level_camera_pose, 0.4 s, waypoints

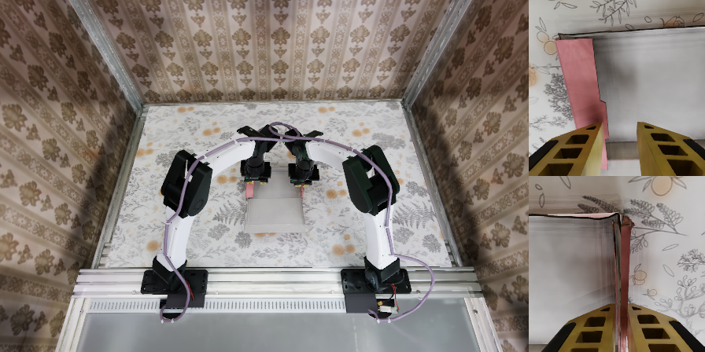R 105 924 503, -1 100 0, 100 1 0, 5. L -53 896 502, 0 100 1, 100 0 -4, 22. Camera 946, -3 86 50, 100 3 0
R526731376499600500600501500005 L487724375500600501600500496022

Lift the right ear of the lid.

R527731376499600500600501499001 L486724375500600500600500497022
